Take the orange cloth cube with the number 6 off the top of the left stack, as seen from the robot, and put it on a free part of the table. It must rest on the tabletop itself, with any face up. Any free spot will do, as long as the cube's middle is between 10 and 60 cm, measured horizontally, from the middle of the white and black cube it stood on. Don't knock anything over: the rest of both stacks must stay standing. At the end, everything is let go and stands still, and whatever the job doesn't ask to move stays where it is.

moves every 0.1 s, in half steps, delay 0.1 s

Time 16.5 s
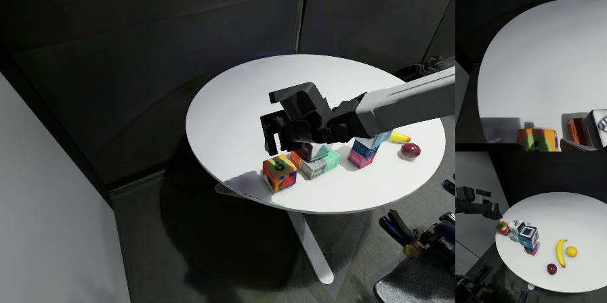C545 R526627371468560573593503537073

R500504500
R500504500
R500504500
R500504500
R500504500
R500504500
R500504500
R500504500
R500504500
hold
R500504500
done
